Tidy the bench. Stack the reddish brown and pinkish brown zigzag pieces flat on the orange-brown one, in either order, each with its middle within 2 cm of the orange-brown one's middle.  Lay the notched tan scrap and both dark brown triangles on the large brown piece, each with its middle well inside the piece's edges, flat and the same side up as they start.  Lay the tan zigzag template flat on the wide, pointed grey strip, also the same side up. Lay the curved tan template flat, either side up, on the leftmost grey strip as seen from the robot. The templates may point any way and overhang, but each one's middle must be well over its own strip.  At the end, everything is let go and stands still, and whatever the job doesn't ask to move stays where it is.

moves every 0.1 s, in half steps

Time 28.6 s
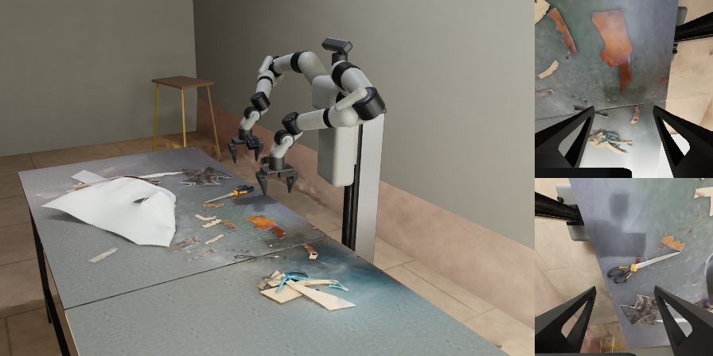C520 R475667759499600500406499465089e506581829 L506669674502600500594498535089e575581641

R495514498500498500490 L507506491500500500495
R487528499500498500490 L519514484502500499495
R476562495500492500466 L539526458500500500482
R467588492500488500472 L559538442500498500485
R463612489499484498464e468558468 L577550424501496497474e558458515
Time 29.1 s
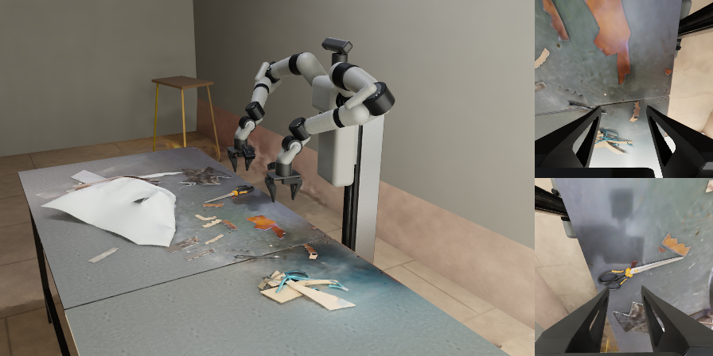C520 R470680759499600500409499459044e503588827 L513674666499600500594501534064e582577642

R462620485499482498481e467566461 L583554412501498497481e553458520
R469604487499486498492 L580550405497496499488
R479584485497488499500 L569548410
R482548488498494501500 L566554433500498500500
R490524491 L561554449
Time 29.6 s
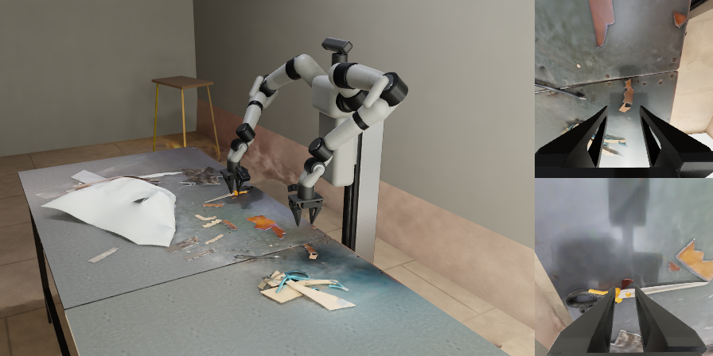C520 R464700757502600501413502451030e498600821 L530686645498600499594502535048e591571645

R493508494 L533536476
R495502493 L520524490
R494500496 L507514501
R495500498 L505510502
R495500498 L503506503
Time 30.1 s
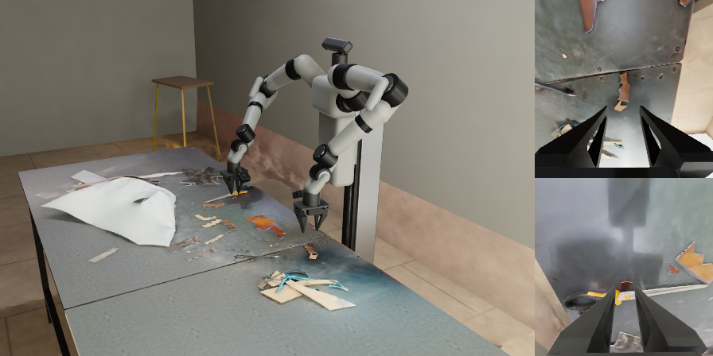C520 R464701757502600501413502450030e497600820 L533689642499600499594502535048e591572645

R494500496 L503506503
R495500498 L503506503
L503504501
L501504502
hold
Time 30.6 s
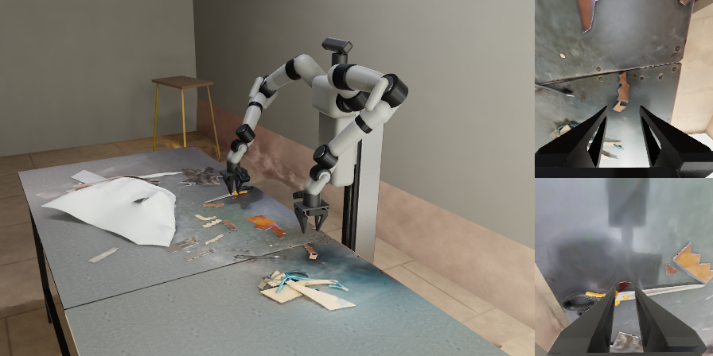C520 R463701756501600500413501450030e497600820 L533690642499600499594501535048e591572645

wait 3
R498498501
R500496500
R505492507500512500500
R511488511500526500500
R523492521500552500500
R535498529499572498500
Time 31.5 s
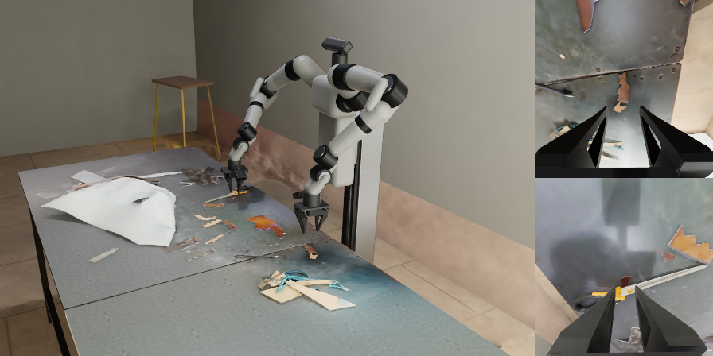C520 R464699758498600499403498475030e499603822 L533690642499600499594501535048e591572645

R545506536500580496500
R550510538500580496500
R550516534500568496500
R553524530501556491500
R546526518501534491500
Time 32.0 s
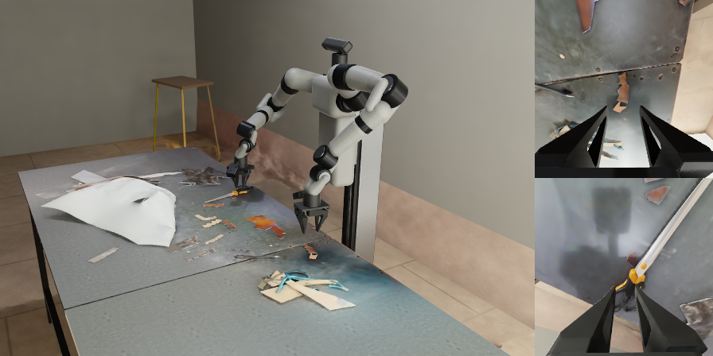C520 R470699767497600500407497536030e508621827 L533690642499600499594501535048e591572645

R533520502500514494500e513522501
R522508491498502494500e496492500
R497496497
R494494496
R500498496
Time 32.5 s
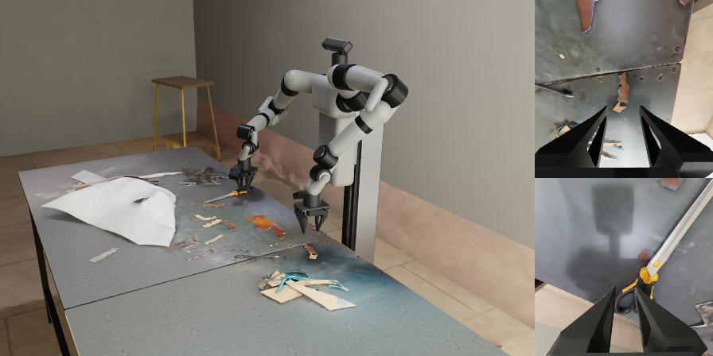C520 R473701766499600500408499539030e509623827 L533690642499600499594501535048e591572645

hold
hold
R502496499
R502496499
R496492495500490500500
R491490493500480500500e465434495
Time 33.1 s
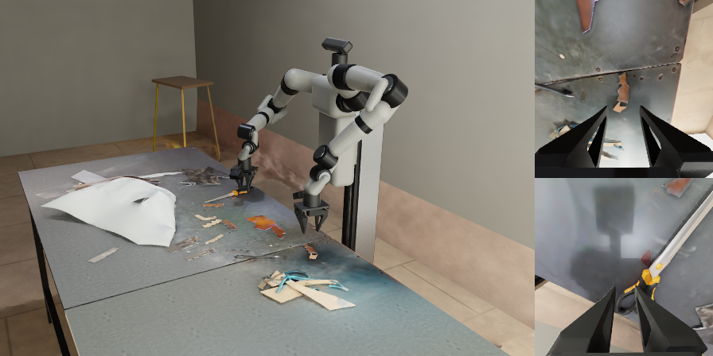C520 R474701765501600499406501534030e507620826 L533690642499600499594501535048e591572645

R472488485501458502500e449402482
R451484481501440504500
R438482469499430507500
R438484458496426506500
R458494465499438503500
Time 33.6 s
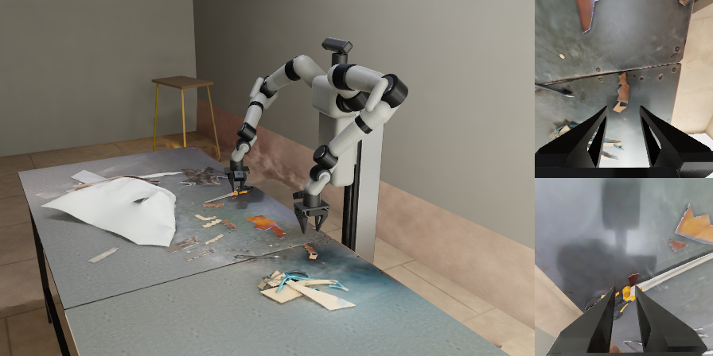C520 R465700760500600499402500480030e498601821 L533690642499600499594501535048e591572645

R470500473501450502500
R484502483500472500500
R496504491500490500500
R501504497
R503504497
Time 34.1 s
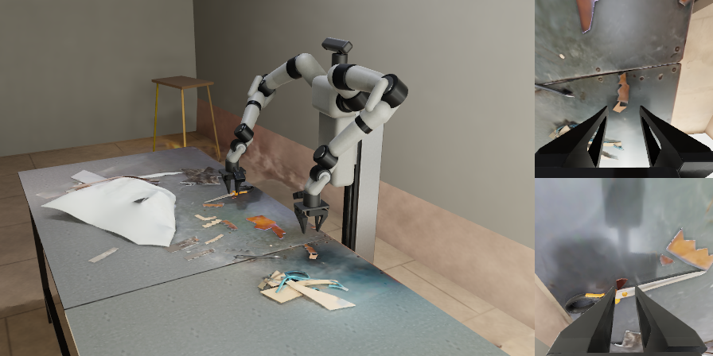C520 R462700757499600499407499463030e496599818 L533690642499600499594501535048e591572645

R506504498
R506504498
R506504498
R503502497
R503502497
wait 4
R502504499500494500500
R504508499500488500500
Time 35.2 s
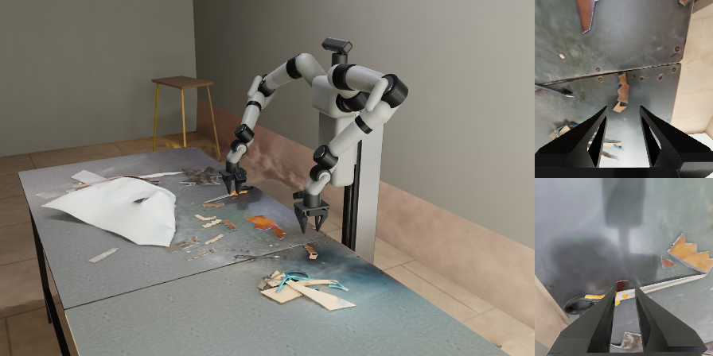C520 R462701756499600499408499461030e496599818 L533690642499600499594501535048e591572645

R504510500502486499500
R503506501502490499500
R499506498
R497506499
R498508501
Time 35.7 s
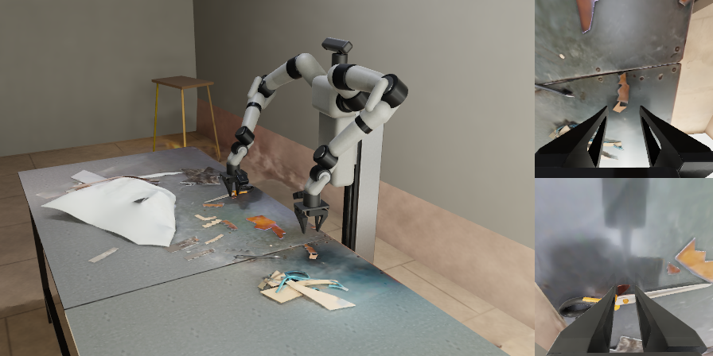C520 R463703756499600500411499455030e496600817 L533690642499600499594501535048e591572645

R500508500
R500512500
R501510497
R499510498
R499510498
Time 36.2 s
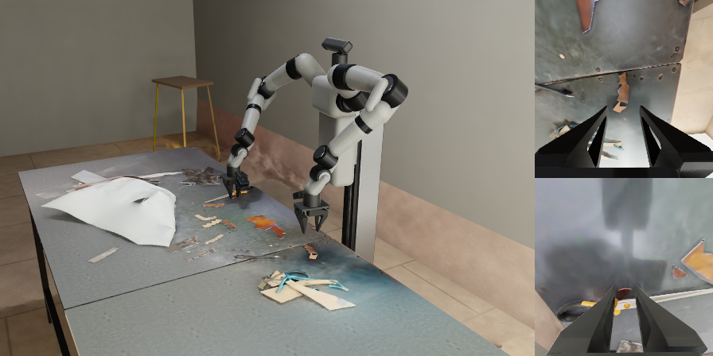C520 R463706757500600500411500454030e496601817 L533690642499600499594501535048e591572645

R498510501
R500500500
hold
R500498500
R498496501
hold
R498500501
R498502501
R497502499500500500495
R499500498500500500495
R500500500500500500490
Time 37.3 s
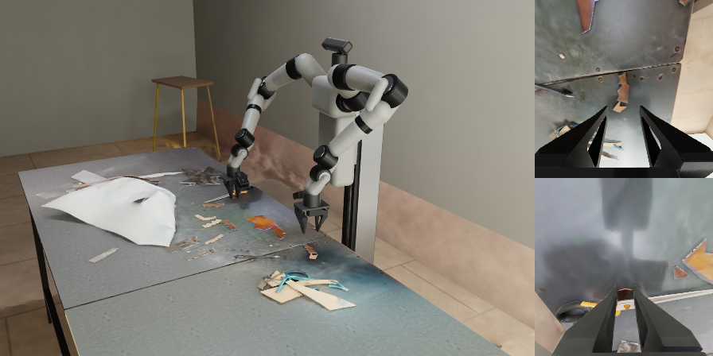C520 R463706757500600500411500454023e496601817 L533690642499600499594501535048e591572645

R500500500500500500490
R500500500500500500490
R500500500500500500491
R500500500500500500495
R500500500500500500495
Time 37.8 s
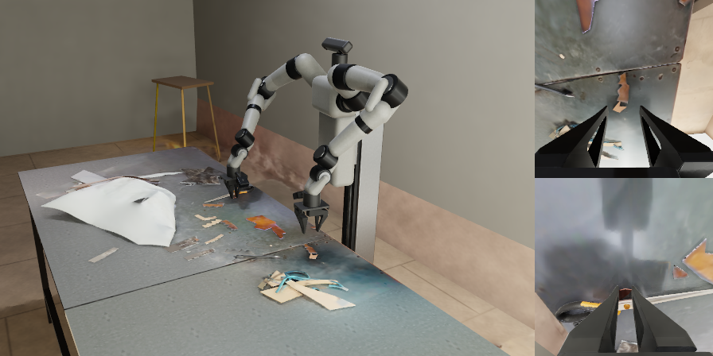C520 R463706757500600501411500454020e496601817 L533690642499600499594501535048e591572645

R500500500500500500495
R500500500500500500505
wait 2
R503500497
R505498491
R506498489
R508500488
R511494485
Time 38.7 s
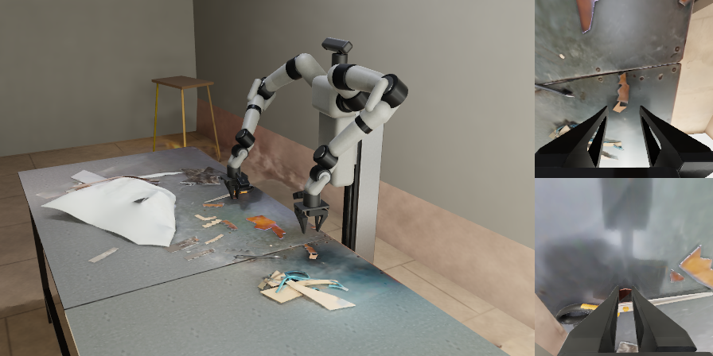C520 R464706755500600500411500454020e495601816 L533690642499600499594501535048e591572645

R514490481
R508484488
R502478495
R501468491
R508462482
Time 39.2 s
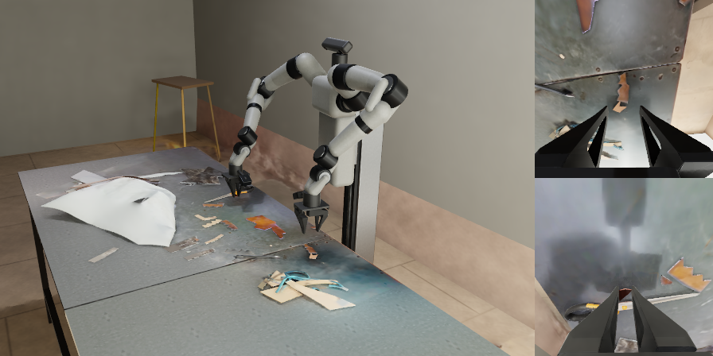C520 R466701750499600500412499453020e494601814 L533690642499600499594501535048e591572645

R523470450
R531480423
R548490390
R553494381
R553498381
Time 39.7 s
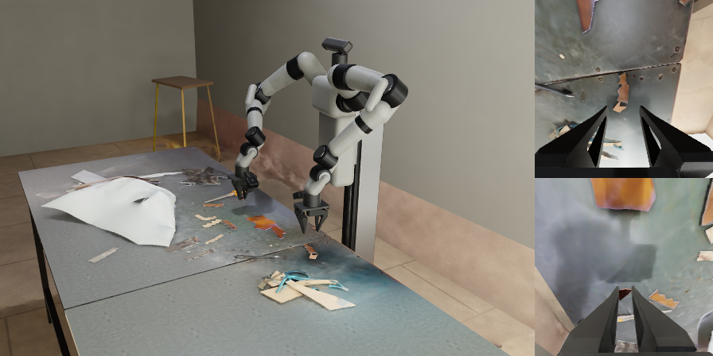C520 R474697728498600499411498454020e490606801 L533690642499600499594501535048e591572645

R554504383
R554508388
R555510390
R543516414
R533522437
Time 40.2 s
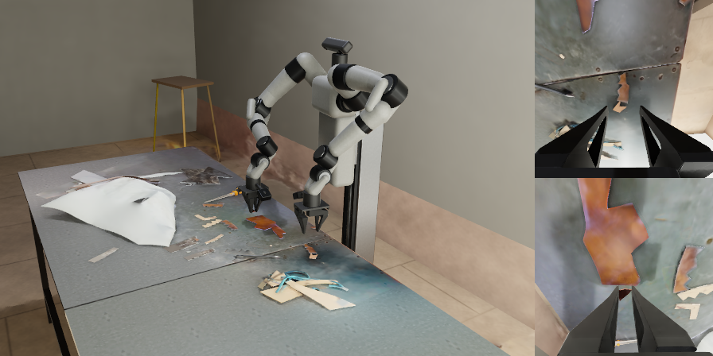C520 R485699702500600499412499453020e489616779 L533690642499600499594501535048e591572645

R518524471
R508526493
R501520502
R500516504
R504506499500500500514
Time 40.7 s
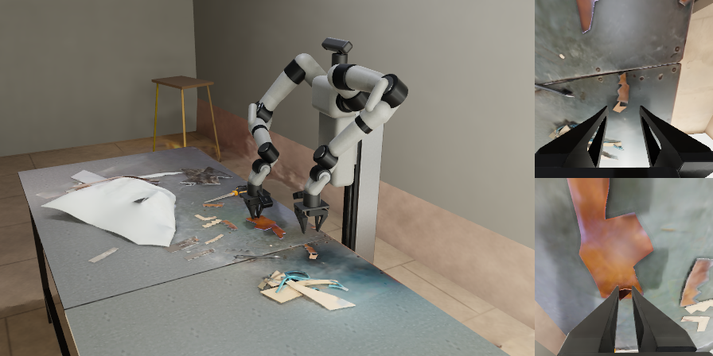C520 R486704701501600501411501455021e491619775 L533690642499600499594501535047e591572645

R502504499500500500512
R500502500500500500508
hold
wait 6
R500490500
R500480500
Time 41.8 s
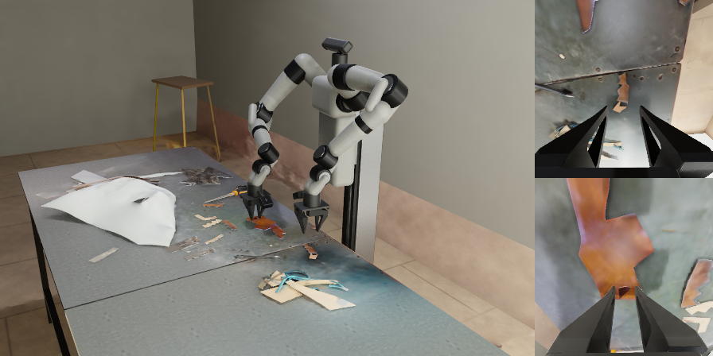C520 R486704701501600500411501455030e491618775 L533690642499600499594501535047e591572645

R490468513501492502500
R483458522500486500500
R457470554502472499500
R441482573503458501500
R422492601503448503500
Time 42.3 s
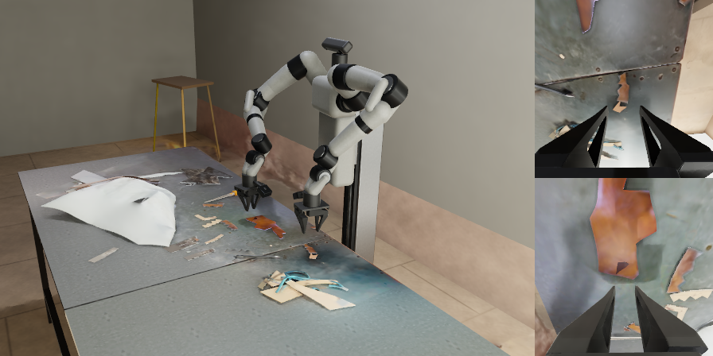C520 R480697709501600498427500432030e487607785 L533690642499600499594501535047e591572645

R412494607503442503500
R409494610503440503495
R409496610503440503495
R412504609503442503500
R416510601503444503500
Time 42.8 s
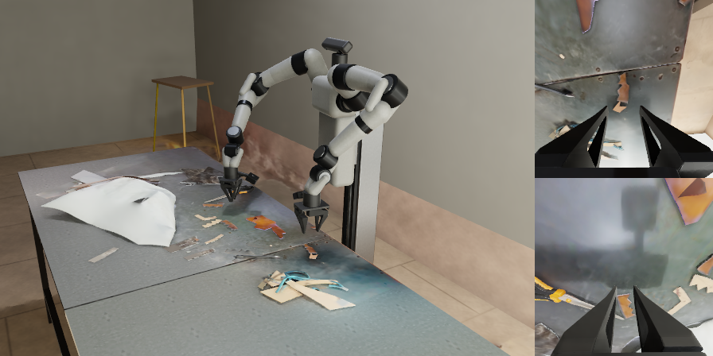C520 R461699734502600500476500403025e488594799 L533690642499600499594501535047e591572645

R431514575501456504500
R444516553500468504500
R470518527499482503500
R490518508
R499510496
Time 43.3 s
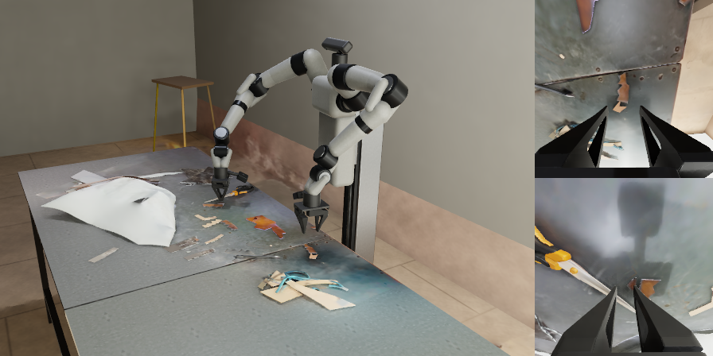C520 R451703745500600501495501400025e488595800 L533690642499600499594501535047e591572645

R499500492
R495496493
R496496495
R497496497
R497496497
R495496498
hold
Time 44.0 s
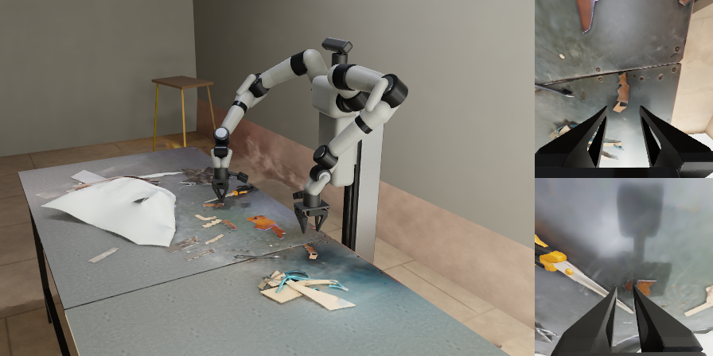C520 R451703744500600500495500400025e488595800 L533690642499600499594501535047e591572645

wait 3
R497506499500502500500
R496510500500506500500
R497514497499506498500
R501512497
R501510497
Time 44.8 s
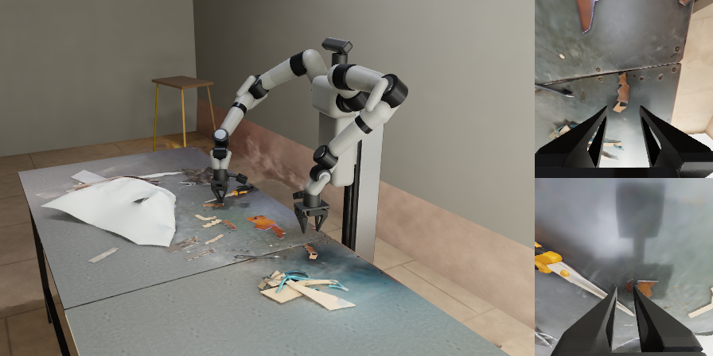C520 R451704744500600500493500400025e488597799 L533690642499600499594501535047e591572645

R501510497
R501510497
R501508497
R500508496
R501506497500500500495
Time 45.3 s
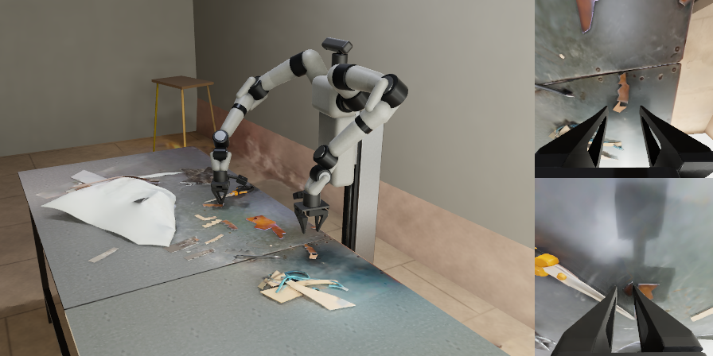C520 R451706743501600500493500400024e488598798 L533690642499600499594501535047e591572645

R501506497500502500495
R502506499500502500490
R501506502500502500490
R501506502500502500492
R501506504502502499493
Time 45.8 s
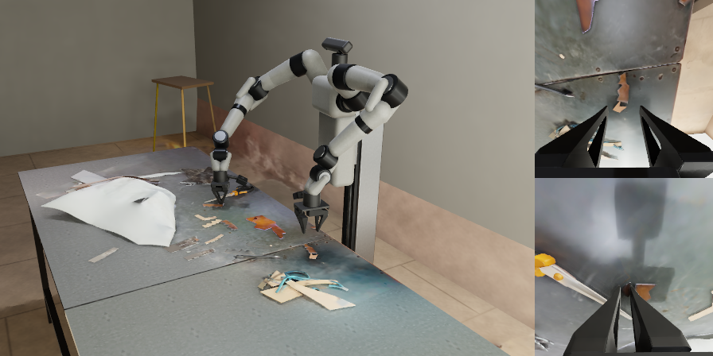C520 R451706743501600499494499400014e488598798 L533690642499600499594501535047e591572645

R501504504500502500495
R501504502500502500495
R501504502500502500505
R501504502
R501504504
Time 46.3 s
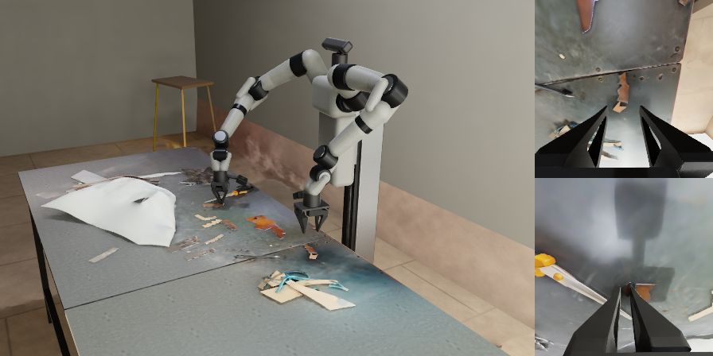C520 R451706743500600499493499400014e488597798 L533690642499600499594501535047e591572645

R501504502
R503504501
R503506501
R502504499
R502504499
R501504502
R501492502
R503480501
R510462492501504502500
R521448477501506502500
R547460451502510499500
R566478434502514499500
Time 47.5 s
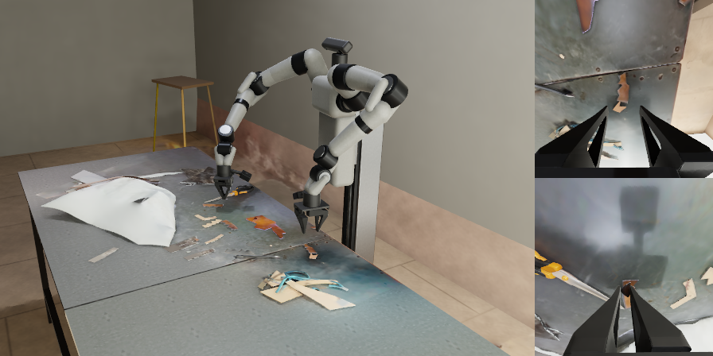C520 R456698736499600499486499401014e488594799 L533690642499600499594501535047e591572645

R588492419502516499500
R601496408499516498500
R604496400499516498500
R606502405500518496500
R609506406500516496500
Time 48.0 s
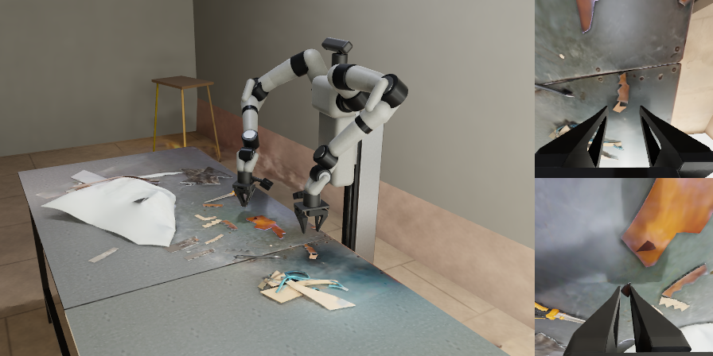C520 R478697713498600499468498405014e487599790 L533690642499600499594501535047e591572645

R605508408500516496500
R592516424500512496500
R575522440500508496500
R546526469
R522528489502502499500
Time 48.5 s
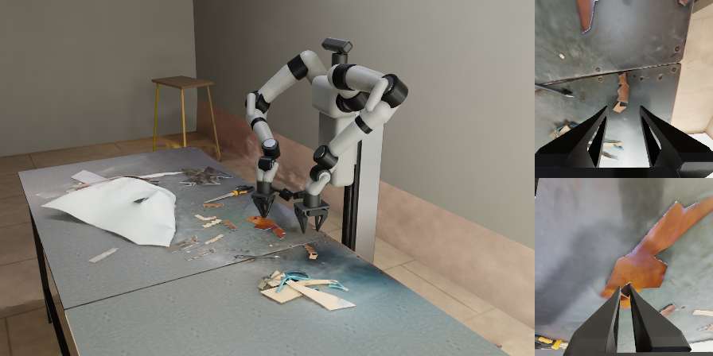C520 R495701697501600498460499409014e488609777 L533690642499600499594501535047e591572645

R507522501
R504518505
R504506500500498500514
R504502499500498500512
R504502499500498500508
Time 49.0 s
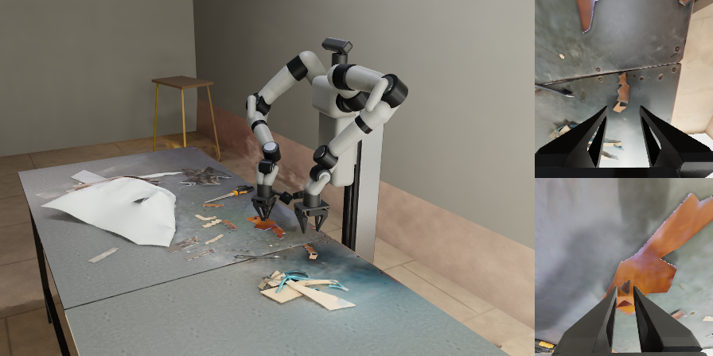C520 R495704698501600500458500409025e488611776 L533690642499600499594501535047e591572645

hold
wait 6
R498490501
R498480501
R484466498500508500505
R471458492500516500505
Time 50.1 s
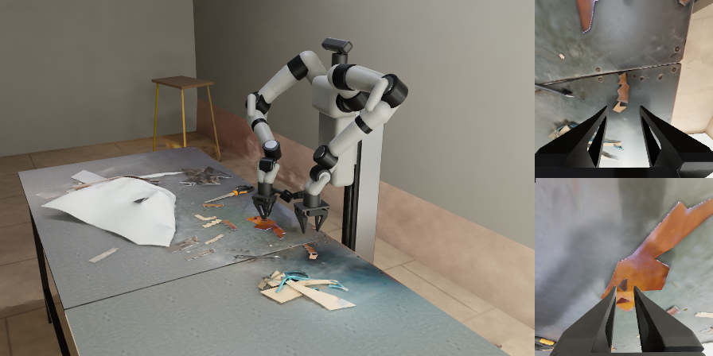C520 R495700697500600499457499410028e488610775 L533690642499600499594501535047e591572645

R434466481501536502517
R410476469500548500515
R396494462502556499518
R402510460501558497511
R427522465500548496506
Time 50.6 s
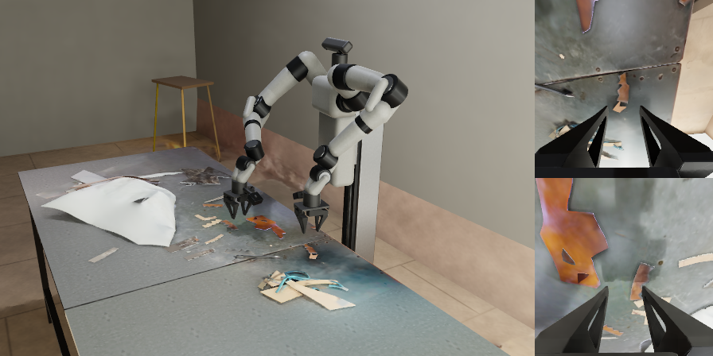C520 R469698690497600500423497436052e489612768 L533690642499600499594501535047e591572645

R449526469500536494500
R478524479499520496500
R493518488499510498500
R502510495
R500500494
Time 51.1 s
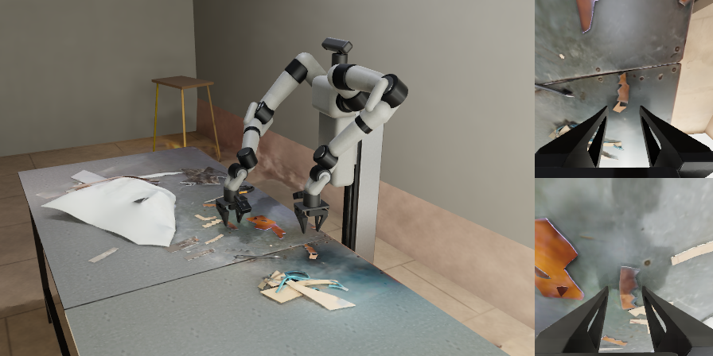C520 R465703687500600501416501447052e492616760 L533690642499600499594501535047e591572645

R497494497
R497496497
hold
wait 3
R497502499
R493506499497502499500
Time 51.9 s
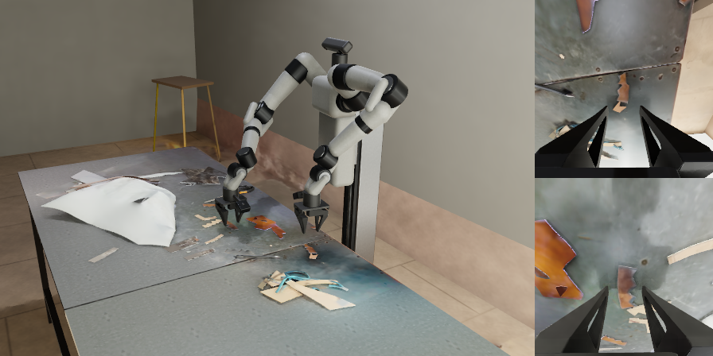C520 R464703686500600500415500448052e492616760 L533690642499600499594501535047e591572645

R491510499
R494512500
R500508500
R503508497
R502510495
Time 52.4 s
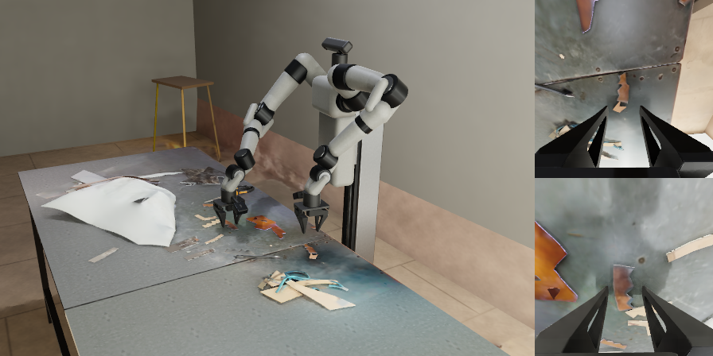C520 R463705687500600500414500449052e492617760 L533690642499600499594501535047e591572645

R503508497
R504508499
R501506497
R501506497500498500495
R501504497500498500495
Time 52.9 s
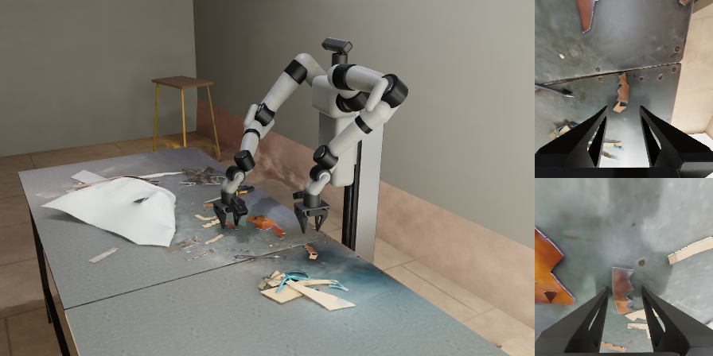C520 R463706686500600500414500449049e493618759 L533690642499600499594501535047e591572645

R502504499499500498490
R504504500499500498490
R504504500499498498490
R503504501500498500490
R503502501500498500490
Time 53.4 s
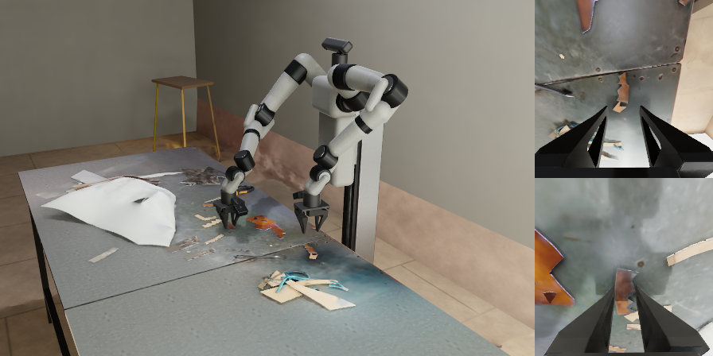C520 R463706686500600499414500449031e493618759 L533690642499600499594501535047e591572645

R503502501500500500490
R503502501500500500490
R503502501500500500495
R503502501500500500495
R501502502502500499495
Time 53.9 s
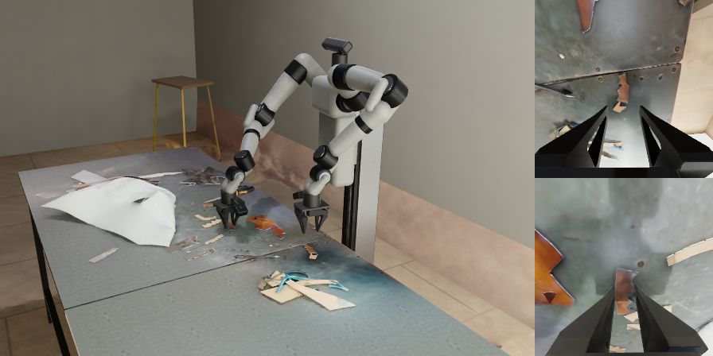C520 R463706686500600499414500449030e492617760 L533690642499600499594501535047e591572645

R499502503502500499505
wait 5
R501502504
R501490504
R501476504
R493460520501490502500
R480446536501480502500
R459464581503460501500
R450480611503444501500
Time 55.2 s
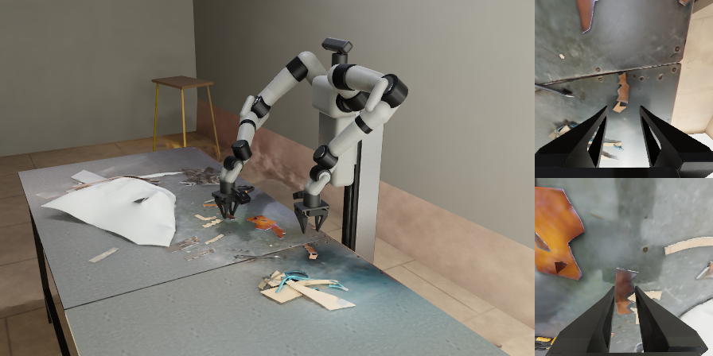C520 R461698693500600496429498429030e488611771 L533690642499600499594501535047e591572645

R444496639505436502500
R437496644506432504500
R439496637504428505500
R439498632501430504500
R448508612501444504500
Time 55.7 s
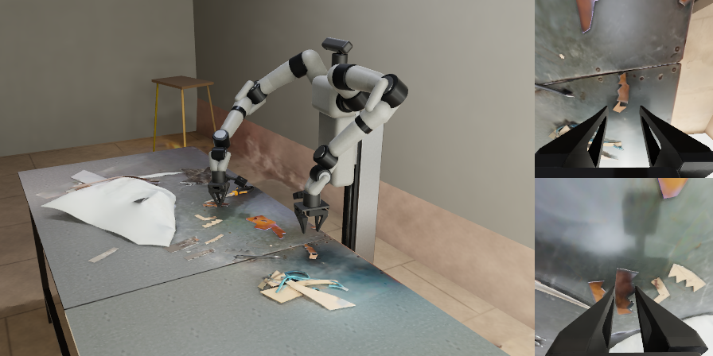C520 R450700725502600499486499401030e486601790 L533690642499600499594501535047e591572645

R453514592501458504500
R470512544501476504500
R484514513499490503500
R495516498
R499512492
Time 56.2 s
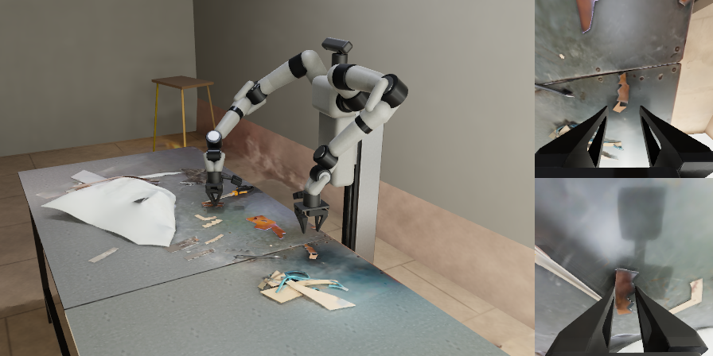C520 R446704735501600500502499400030e486601792 L533690642499600499594501535047e591572645

R494502496501500502514
R494496496501500502512
R494494496501500502508
R494492496
R494494496
R494494496
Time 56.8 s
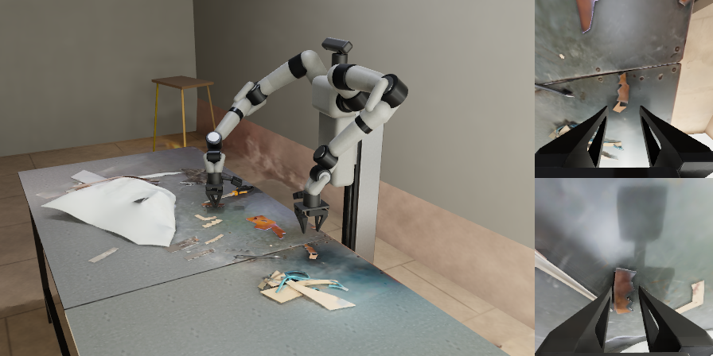C520 R446705735501600499502499400041e486602791 L533690642499600499594501535047e591572645

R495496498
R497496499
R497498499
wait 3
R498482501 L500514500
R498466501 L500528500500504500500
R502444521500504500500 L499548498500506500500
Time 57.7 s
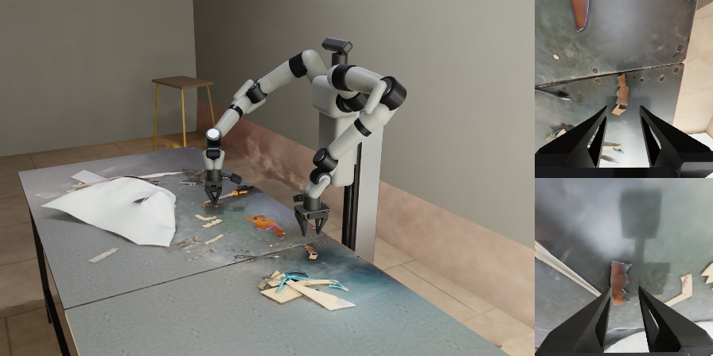C520 R445701733500600499503499400041e486600792 L534692642500600499594501535047e590574644

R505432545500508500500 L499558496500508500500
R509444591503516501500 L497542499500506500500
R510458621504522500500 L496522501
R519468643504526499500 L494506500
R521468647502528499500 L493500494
